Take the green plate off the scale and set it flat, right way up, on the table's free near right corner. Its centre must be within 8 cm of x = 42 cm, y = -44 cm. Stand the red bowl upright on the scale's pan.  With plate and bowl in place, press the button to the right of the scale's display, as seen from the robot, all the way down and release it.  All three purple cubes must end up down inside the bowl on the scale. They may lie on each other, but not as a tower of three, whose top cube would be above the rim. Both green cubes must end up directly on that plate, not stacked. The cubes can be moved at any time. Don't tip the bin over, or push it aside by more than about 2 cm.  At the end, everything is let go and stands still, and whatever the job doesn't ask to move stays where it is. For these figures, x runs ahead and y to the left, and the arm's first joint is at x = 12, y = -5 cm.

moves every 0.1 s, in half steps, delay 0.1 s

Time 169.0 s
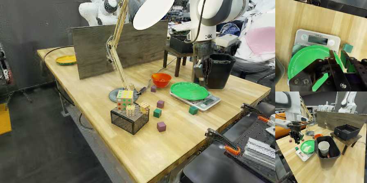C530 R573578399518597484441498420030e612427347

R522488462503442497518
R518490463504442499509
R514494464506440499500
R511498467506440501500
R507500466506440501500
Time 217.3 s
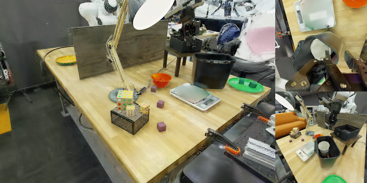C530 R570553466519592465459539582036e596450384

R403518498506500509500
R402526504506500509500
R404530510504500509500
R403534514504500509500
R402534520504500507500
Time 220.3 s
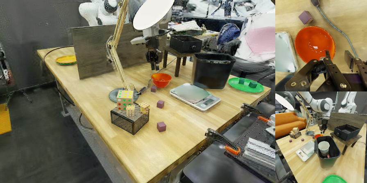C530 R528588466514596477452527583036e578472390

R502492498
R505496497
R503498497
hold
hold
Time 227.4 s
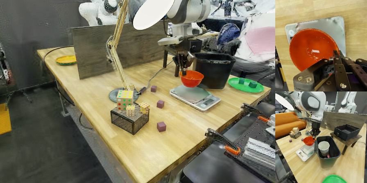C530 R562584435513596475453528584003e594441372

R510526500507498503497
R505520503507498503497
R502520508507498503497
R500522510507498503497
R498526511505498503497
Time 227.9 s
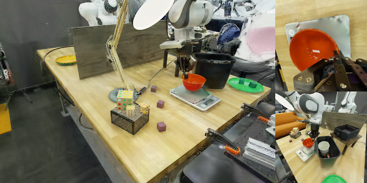C530 R563587433512596476452527584003e594441372

R498530511
R497530513
R495526513
R495522513
R493518514
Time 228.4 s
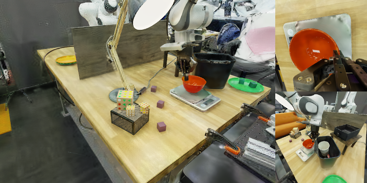C530 R564589433513596476452527584003e594442372

R493514514
R494512510
R495510507
R495506503
R497502503
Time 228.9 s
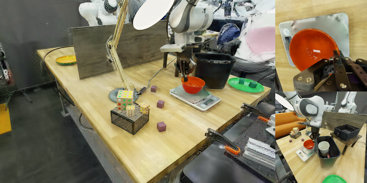C530 R563591434512597478451525584003e594443373

R496498501500500500521
R497498503500500500521
R497498503500500500519
R498498500500500500510
hold
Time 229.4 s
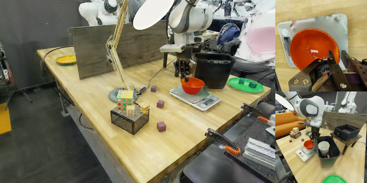C530 R563591435511597479451524584024e594443374

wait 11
R498480502
R495460507
R508426500503484503500
R521394491506468507500
R547396471506454509476
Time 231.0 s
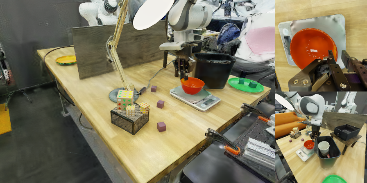C530 R561586436511597479446523581024e596441371

R570408449508448508476
R589438432508446508479
R596464425510444510488
R595486429513442511500
R591500432513442513500
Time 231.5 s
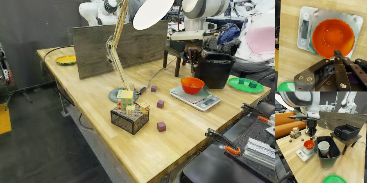C530 R573576428510598485422517560000e606432360

R588510435513442513500
R582514438513442513500
R576524439513442513500
R570534439513442513500
R559548445513444513500
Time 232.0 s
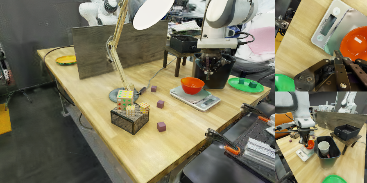C530 R587582417506600493405508529000e613429353

R551558453513446511500
R534544470510462508500
R521548483508472506500
R511550495506480507500
R506554501505484505500
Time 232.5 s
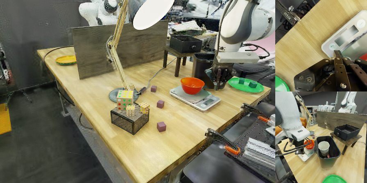C530 R593591411501600498400502505000e612430356

R506544501505488503500
R505540503504492501500
R503532505504496501500
R502528510
R500520510
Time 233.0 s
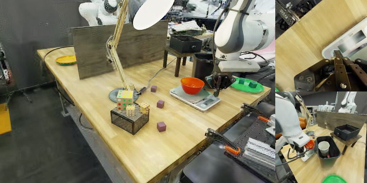C530 R593598410501600498400501501000e608433363

R501518512
R501516512
R501514512
R500514510
R500512510
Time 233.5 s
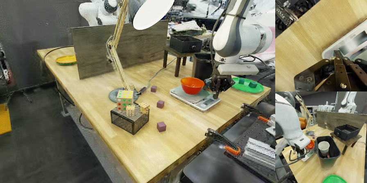C530 R593600410501600498400501501000e607435367

R500510510
R500508510
R500508510
R500508510
R500510510
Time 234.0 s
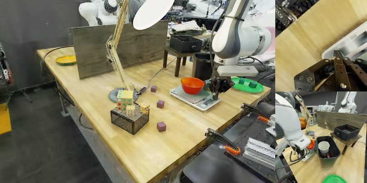C530 R593601410501600498400501501000e606436368

R502510510
R502508510
R502508510
R502508510
R502508510
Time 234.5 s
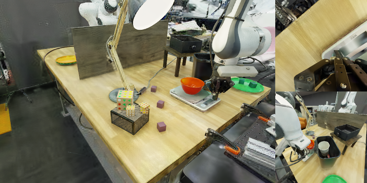C530 R593602410500600499400500501000e606436369

R502508508
R501508506
R501508504
R502508502
R502508502
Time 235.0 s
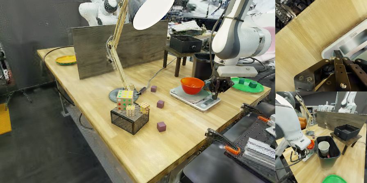C530 R593602411500600500400500500000e606436369

R502508502
R502508502
R502508502
R502508502
R502508502
R502508502
R502508502
R502488502
R502468502
R489444496502490500500
R475420489504478501500
R445426474505466505540
R423438458508462506540
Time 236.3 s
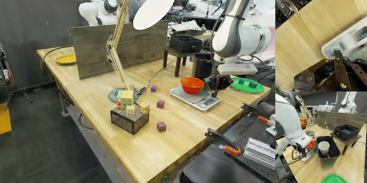C530 R591597413500600503400500493002e606434366

R416462445508456506540
R412484440508454506536
R414494446510450508527
R417502451512450508518
R420502457512450508509
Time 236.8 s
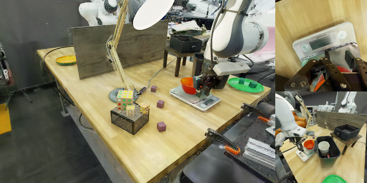C530 R572595405494600507407497464048e603433360

R421502461512448506500
R415496462513446505500
R410488463513446505500
R403478471514446507500
R403470479512448508500
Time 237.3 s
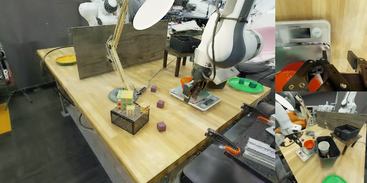C530 R557596398487598512423497436048e597435361

R406462491512450508500
R410458500512454506500
R435464503509466504500
R441466503507474503500
R449470501504478501500
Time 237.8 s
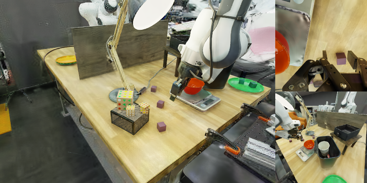C530 R541592398479597514441499419048e595435359

R451472501504480499500
R458476497502484498500
R467486497502488498500
R473494498499492496500
R482500500499494496500
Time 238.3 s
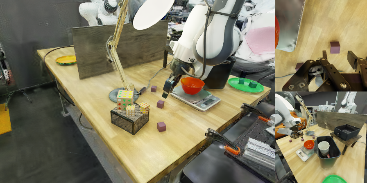C530 R534590399477596514447500415048e593436359

R488504501499494496500
R492506502
R494508501
R494508501
R494504501
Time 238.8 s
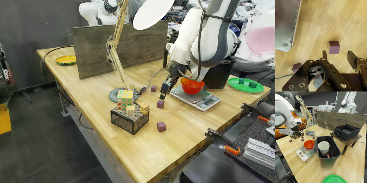C530 R532593400478597513448499415048e591437361

R494498499
R496492499
R496488501
R496486501
R496484501
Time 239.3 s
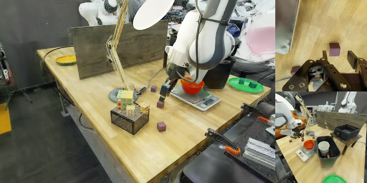C530 R532595400478597512448499414048e589439362

R498484498
R500486498
R502486498
R502488498
R503492495
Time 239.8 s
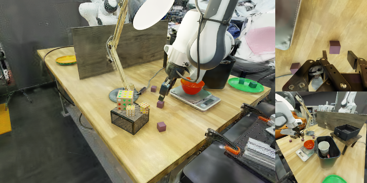C530 R531593400478597513450501413048e589438361

R506496492
R508498492
R507500494
R505500497
hold
